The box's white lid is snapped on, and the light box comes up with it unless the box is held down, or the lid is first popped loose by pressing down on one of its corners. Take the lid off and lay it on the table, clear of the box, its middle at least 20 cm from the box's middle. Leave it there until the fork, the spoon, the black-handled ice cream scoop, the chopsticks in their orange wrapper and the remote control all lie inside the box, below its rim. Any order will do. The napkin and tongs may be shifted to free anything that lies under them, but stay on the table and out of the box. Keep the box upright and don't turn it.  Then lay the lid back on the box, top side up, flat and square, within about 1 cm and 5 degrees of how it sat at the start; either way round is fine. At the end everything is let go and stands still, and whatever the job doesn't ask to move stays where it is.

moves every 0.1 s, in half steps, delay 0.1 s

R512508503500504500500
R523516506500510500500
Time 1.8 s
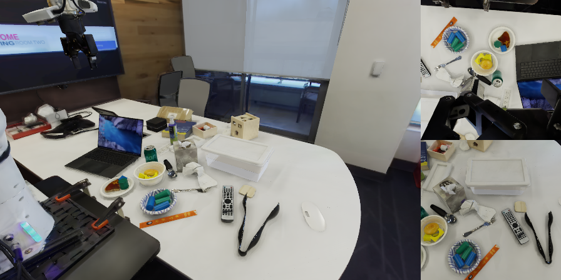C527 R392529437505600499412505547088e362453320

R560540517500524500500
R593562528502536501500
R626586536502548501494
R646600541500554500494
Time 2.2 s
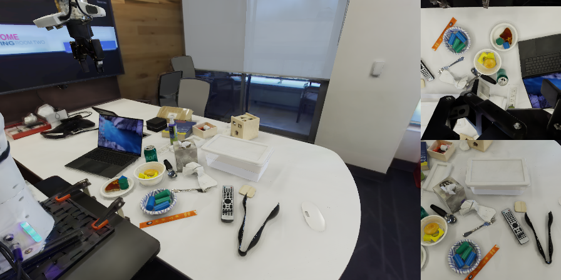C527 R399534439504600500417504556087e364453324

R655608545500558500492
R655610550498560499500
R655608552498560499494
R655602556499560502500
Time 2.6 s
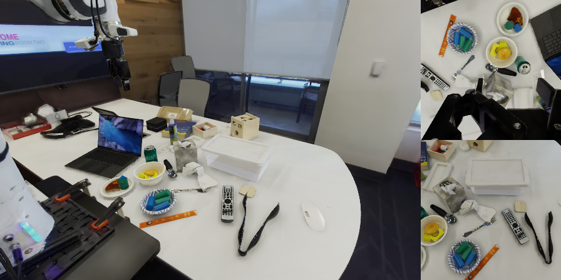C527 R421549443504600500437503577078e371451338

R656600559499560502495
R659600561499560502500
R661602561500560500495
R660604563500560500500
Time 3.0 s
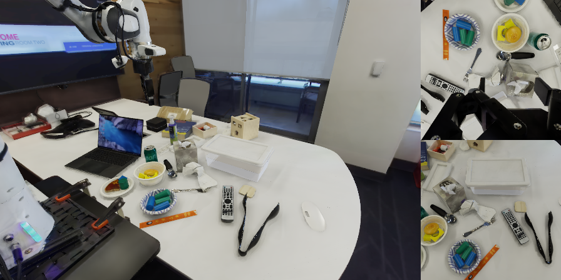C527 R443564449502600499462501593072e385452353

R660606563500560500495
R663606562500560500500
R665606563500560500495
R667606564500560500500
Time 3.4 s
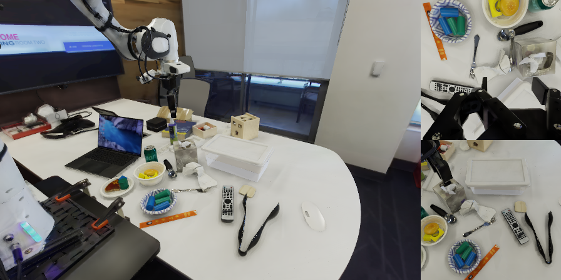C527 R464580455501600500492500600066e401460368

R667608564498560499495
R668608565500562500500
R660606563500560500495
R652602562501556503500
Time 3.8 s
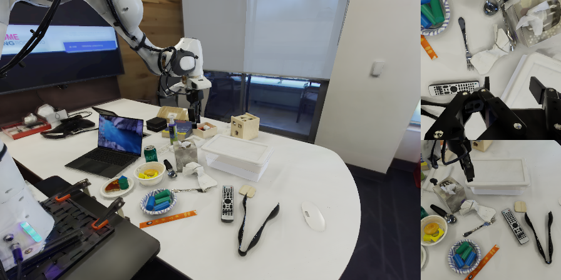C527 R487595461502600499521500598060e416474380

R626586556500548504500
R608572552502542505500
R579548543503532503500
R558532536501524503500
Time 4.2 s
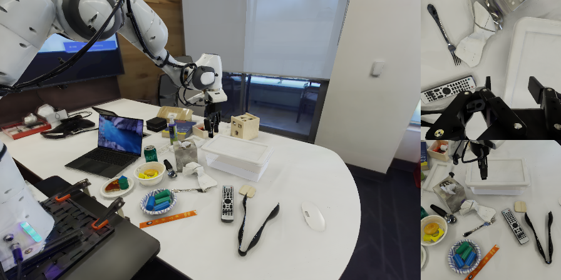C527 R505608466502600499543500590057e426491389

R534514527500516504500
R519502520500510504500
R509496515500506504500
R504496511500504504500
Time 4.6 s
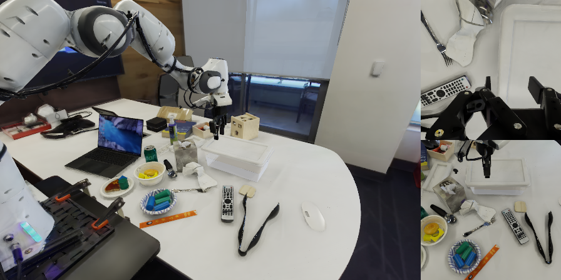C527 R510611469502600500548500587057e430499391

R503496508
R502498505
R502500505
hold
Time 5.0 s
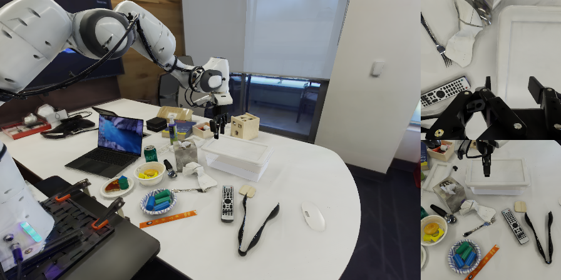C527 R510611470500600500549500587057e430500392

hold
hold
hold
hold
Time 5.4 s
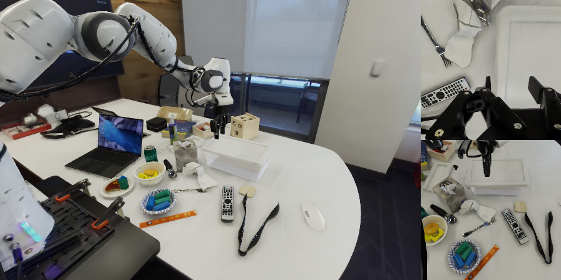C527 R511611470500600500550500587057e430502392

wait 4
R491506500
R483516503
R465544510
R444568516
R439586522
R441592523
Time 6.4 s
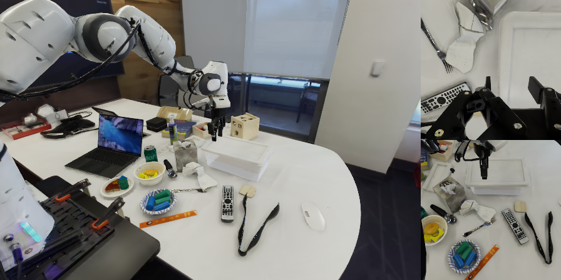C527 R506616471499600499550502587057e430503393

R457588517
R473580510
R489560504
R497544503
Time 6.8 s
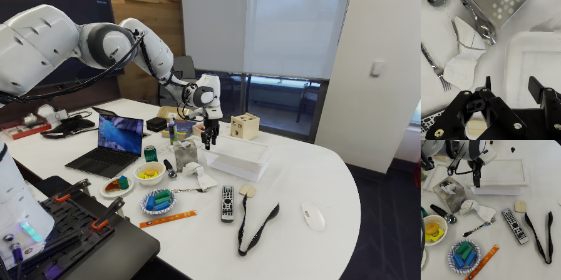C527 R499629473498600498550503587057e429507396

R501528503
R500520504
R502518505
R500518504
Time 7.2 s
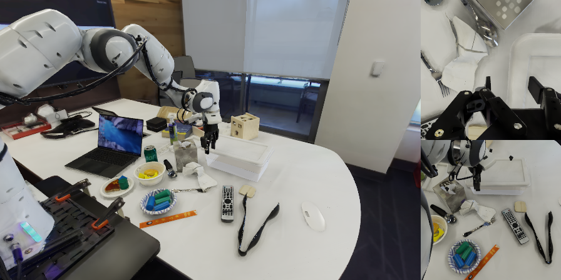C527 R499633473498600498550503587057e429509397

R500516504
R500516504
R500516504
R500516504
R500516504
R500516504
R499516502
R496516498
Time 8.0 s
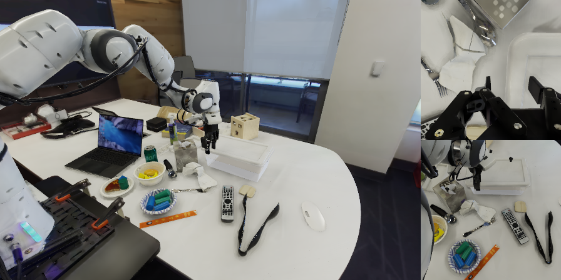C527 R499634474500600499550501587057e429510397

R495514497
R495514497
R494514495
R494514495
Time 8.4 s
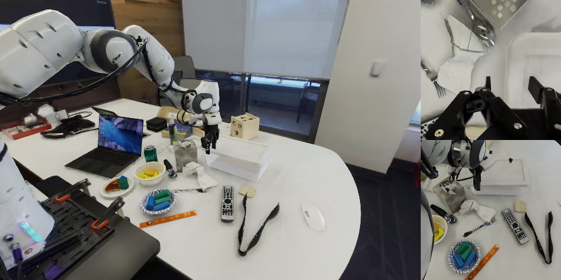C527 R500634474500600500550500587057e429510397

R494514495
R494508495500498500460
R492502494500498500460
R489502490499498502460
R485504484497500503460
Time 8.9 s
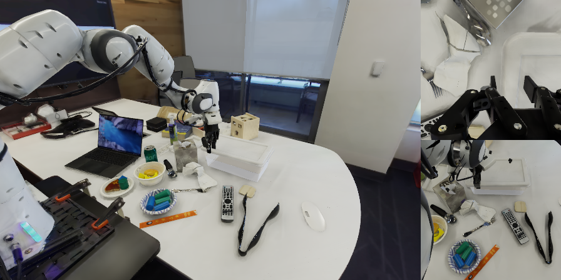C527 R500633476502600502550498587040e429510397

R483508479494500504465
R481508478494500504474
R480512476494500499477
R478514472494500495477
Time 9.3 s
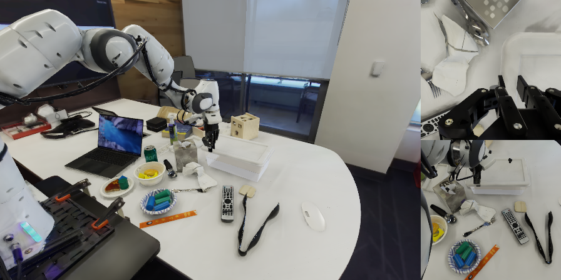C527 R501633476502600502550497587023e429509397

R479514470497500488477
R479516470499500482490
R479516470507498481490
R480518473513498482490
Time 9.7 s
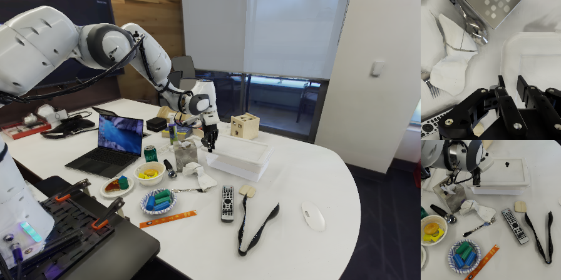C527 R500633476508600504551492586024e427507398

R483516475517498482490
R481516474518498484490
R483512475519498487490
R486508478518498489490
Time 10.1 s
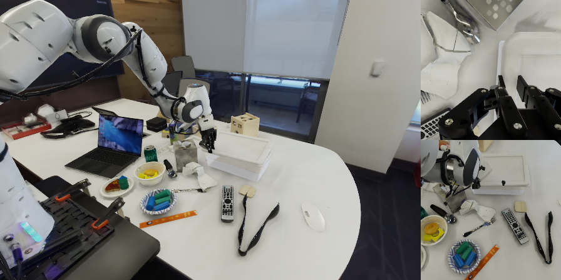C527 R501634476519597515549477584023e425503397

R487502481515498491490
R488498479513498495490
R488488479507498499490
R488478479
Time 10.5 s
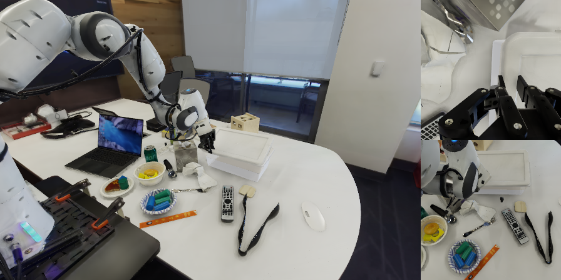C527 R501634476526593525547465581023e425501397

R487460481494496508490
R486444483488496512490
R485428484482496516490
R487416490476494518490
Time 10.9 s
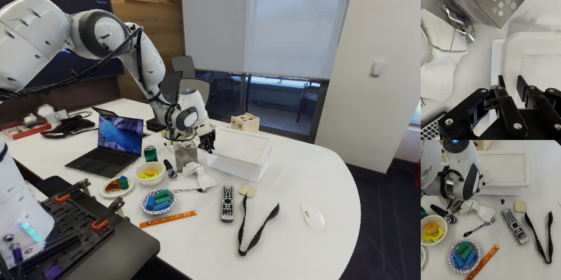C527 R501633474524594524549467581023e425500396

R491424496483494512490
R494438499488494508490
R495458497492494503490
R493472497493494501490
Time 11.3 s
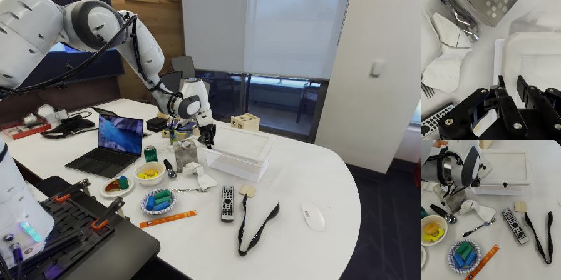C527 R500626474519597518551475583023e424496394

R495474497495494502490
R495474497495494502490
R497474497496494500490
R499476497496494498490
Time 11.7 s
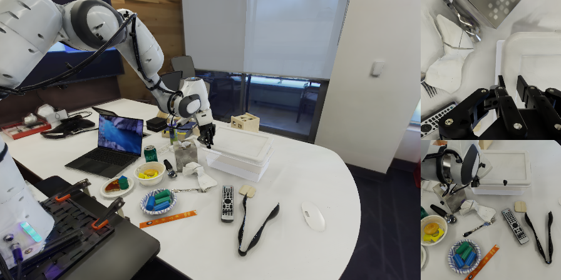C527 R499625474518597517550477583023e424495394

R499482497
R498494495
R498502495
R498506495
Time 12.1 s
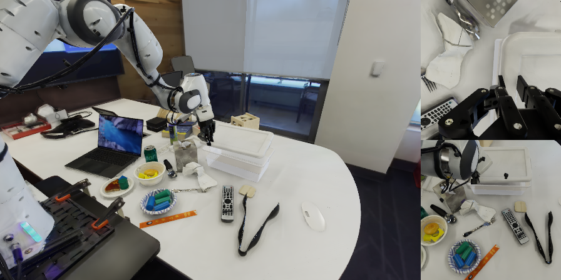C527 R499622474518597516548477585023e423493393

R498506495
hold
hold
hold
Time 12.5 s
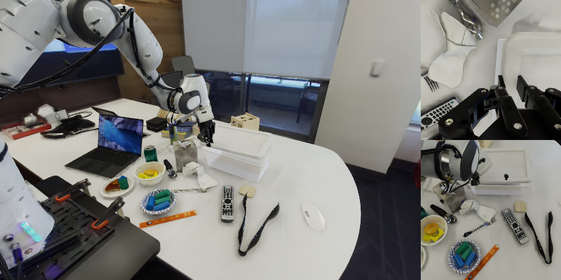C527 R499623473517597515548478585023e423493393

R501498503
R503498503
R503498503
hold
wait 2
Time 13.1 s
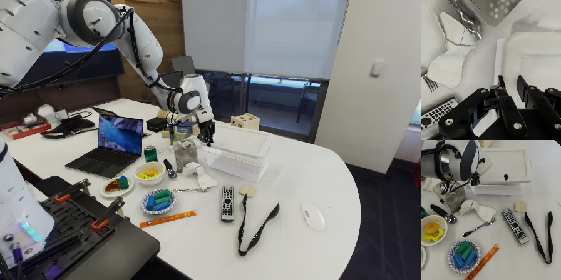C527 R499623473518597515548478585023e423493393

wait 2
R508502488499506502490
R516504474501512503490
R538508438501530503490
R555510409502546505490
R575514376502564505490
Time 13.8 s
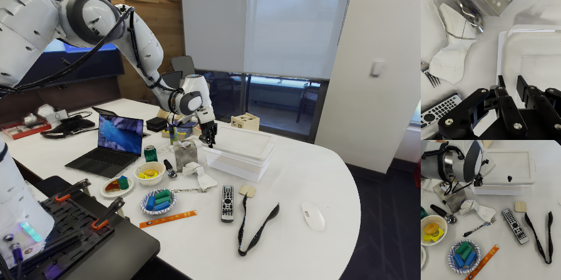C527 R503623468519597513553478582023e424493393

R587514360503574508490
R591514351505578509490
R591514351505580509490
R589518351505582509490
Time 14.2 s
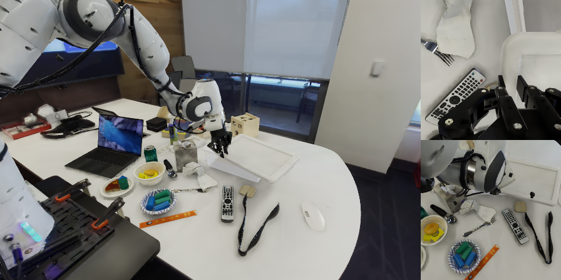C527 R517625447522597506577479561023e427493390

R588522353504582511490
R588528358504582511490
R593532362504582511490
R600536365505582509490
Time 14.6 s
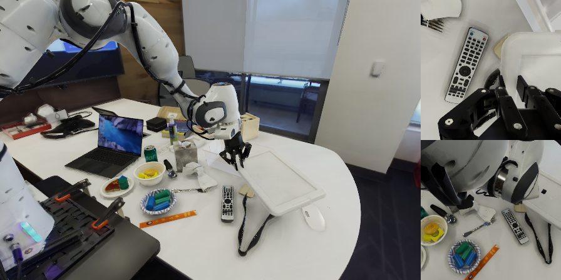C527 R531625421521598498594480527023e431493386

R605540368505582509490
R605550372505584509490
R606560375505588509490
R600584388504586506490
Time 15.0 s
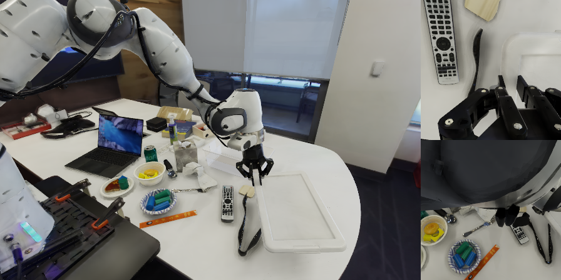C527 R545627397516598491598483487023e438500381

R597602400504582506490
R583632421504572506490
R572654439504564506490
R555656466505550504490
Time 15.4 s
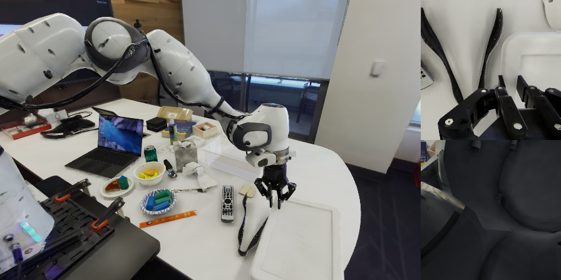C527 R556637378509598485586485451023e447514376

R543650487505542503490
R531620505505530503490
R522592515505522503490
R515558520508514502490
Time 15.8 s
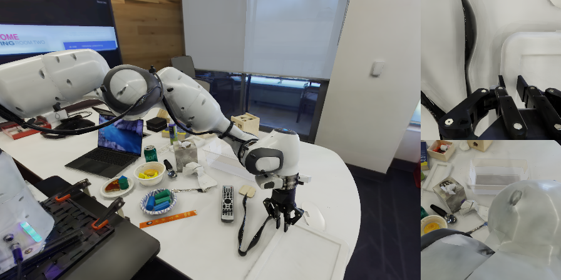C527 R561654372506598483575485436023e452534370

R510536520508510502490
R506524516507508503518
R500518513507508503518
R498520510507508503518
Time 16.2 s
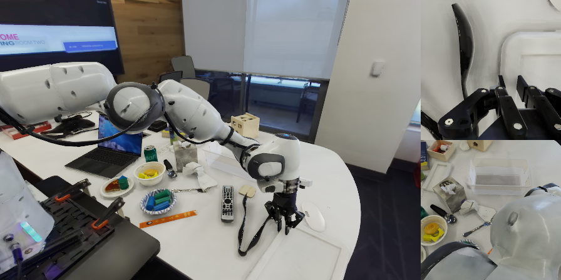C527 R563658373506598483574484435027e452542368

R494524508507508503509
R498522510507506503500
R505512513506502501500
R511498518
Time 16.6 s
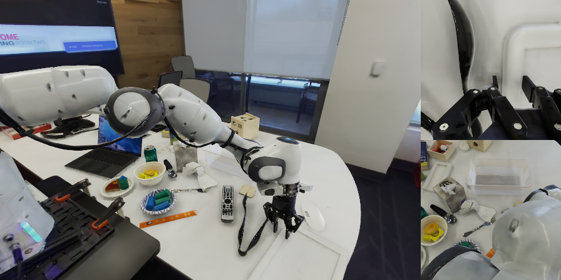C527 R562661372503599484572487432040e452544366

R509496518
R505496513
R503496508
R500496504
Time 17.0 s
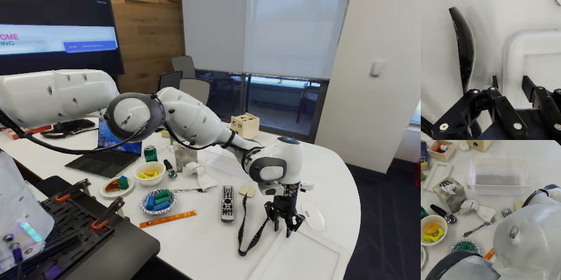C527 R563661374504599486572487432040e452547365

R499496502
R500496500
R498496499
R498496499
R498496499
R498496499
R498496499
R498496499
R498496499
R497482503
R494468504500496500500
R480436515499490502500
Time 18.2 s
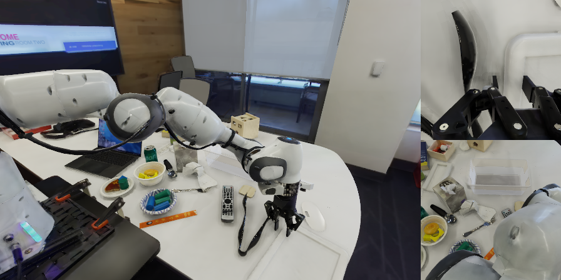C527 R563660374504599487572488431040e452545366

R465406528501484503500
R430402560503472503505
R397408585506460507505
R364438602507450510514
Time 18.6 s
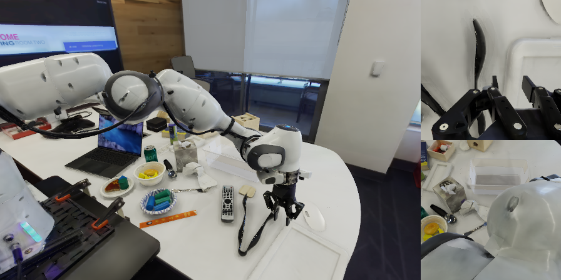C527 R562650380505599488577489437043e451534371

R345466607507442510510
R340490602507442508516
R344506595506444507508
R358510582506448507512
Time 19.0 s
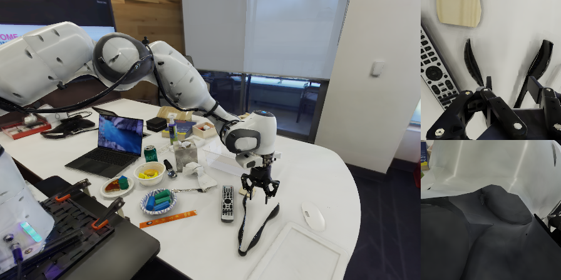C527 R543646400503600495591496459059e445516381

R374508572505452504505
R401504556504460502507
R422500541503466499500
R448496522501474498500
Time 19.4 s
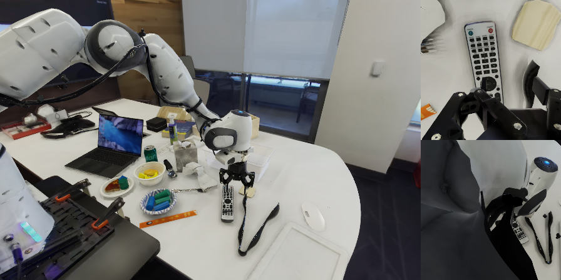C527 R524650415499600500598501480070e439509386

R466492506499482497500
R485490493497488497500
R498490486497492497500
R504490482497494497500
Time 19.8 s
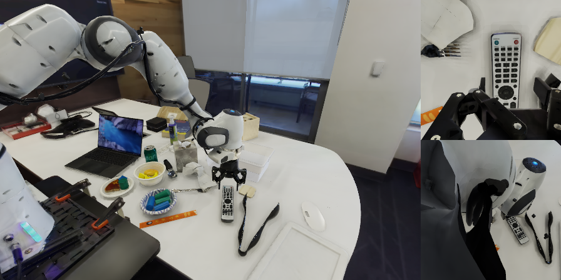C527 R518650420498600501599502488071e437507387

R505492480495496496500
R505494480495496496500
R507494481495496496500
R506494483497496497500
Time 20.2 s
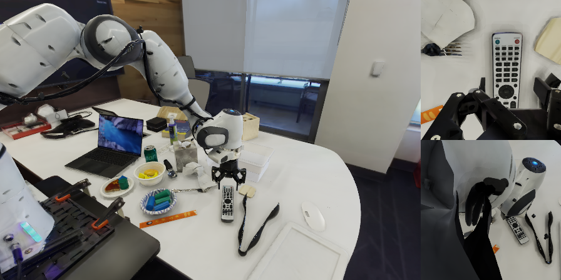C527 R518650419498600501599502489071e437506387

R506494487
R503496493
R502498496
hold
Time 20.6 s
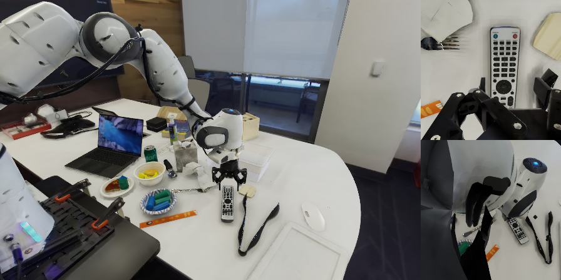C527 R518649417500600500600500490071e437505387

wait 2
R501514503500498500500
R502526505500496500500
R503542508
R505560509500494500500
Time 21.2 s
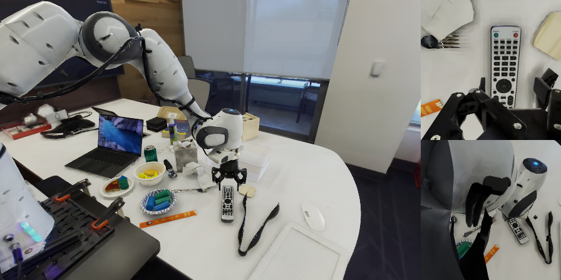C527 R518649417499600500600500491071e437506387

R507572510
R510578511
R514570513
R518560513
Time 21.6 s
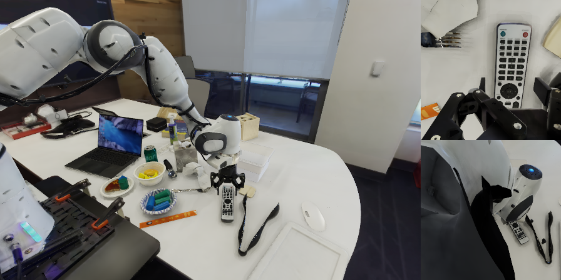C527 R516656417499600498600501494071e438509388

R516544512
R513530510
R511522510504502500460
R510518511504502500460
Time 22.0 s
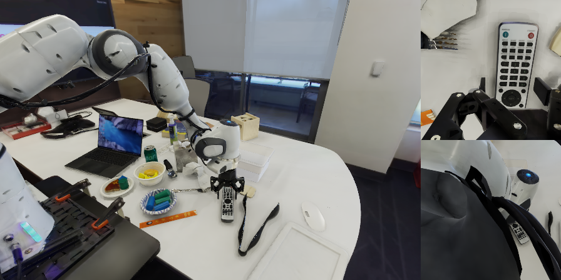C527 R517660416500600498600500494069e438513389

R510518511504502500460
R510518511504502500460
R508518510504502500460
R508518510504502500460
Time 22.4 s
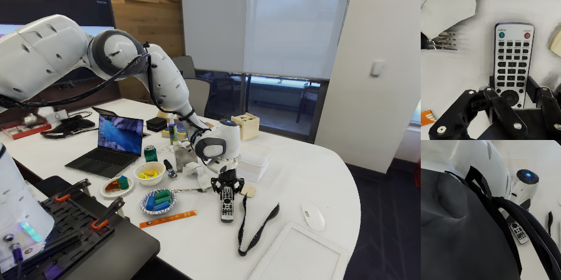C527 R517660417500600498600500494048e438513388

R508518510504502500460
R507518508
R506518507
R503518503
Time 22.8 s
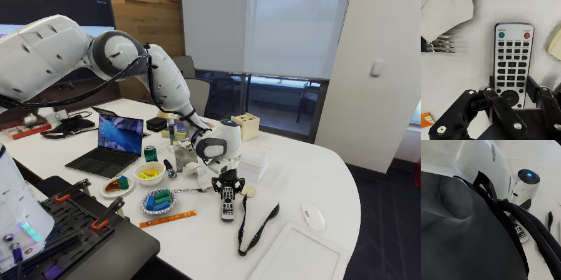C527 R518660417500600499600500494048e439513388

R501518503
R499518502
R499518502
R499518502
R497518501
R498504499
R498490499
R498460499
R498430499
R498408499
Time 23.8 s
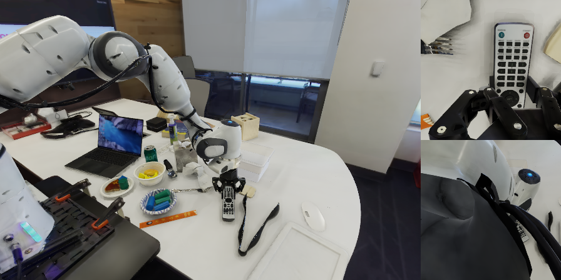C527 R518660418501600500600499494048e439513388

R495392497
R485402491
R475418486496500505490
R470440484495500506490
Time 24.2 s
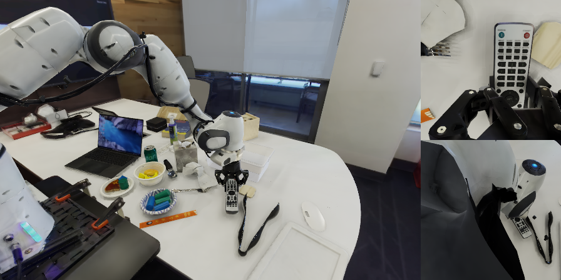C527 R522651420503600502600497493048e438508387

R468458483495498506490
R471468482493498506490
R474470484493500506490
R476470485494500504490
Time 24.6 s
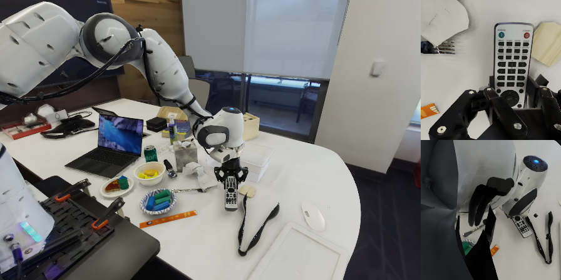C527 R521648420502600502600498493048e437505387

R478468485496500505490
R481470489
R486476491
R492484494
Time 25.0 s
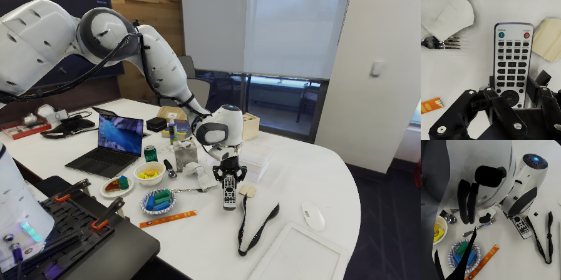C527 R519645418500600500600500494048e436503387

R497496497
R501504498
R502508501
R504508502
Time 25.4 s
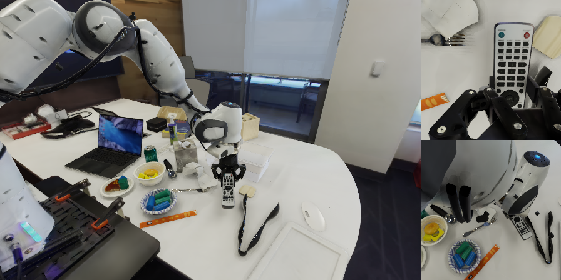C527 R517643418499600500600501493048e435500386

R505506503
R506506505
R506506505
R506506505
R507506503
R507506503
R507490503499498497490
R507474503502494496490
R509432515504488491490
R507392528506482487490
